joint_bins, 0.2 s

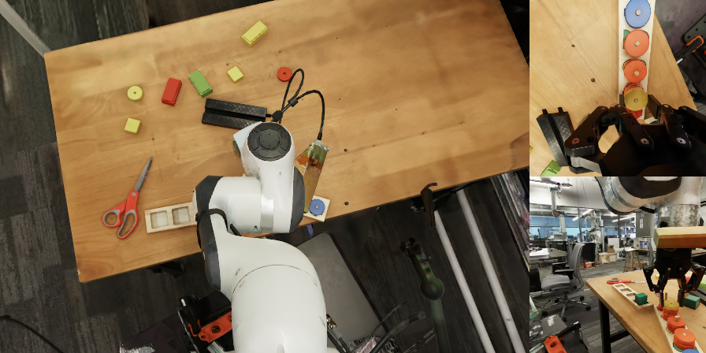R joints -23 -18 -1 -159 1 143 -71, 347 -156 57, 2 -1 -100, -71 70 -2, 37. Camera 119 -40 1118, 23 -11 -97, -44 -90 0

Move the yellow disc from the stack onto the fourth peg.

128 128 127 128 129 128 127 2
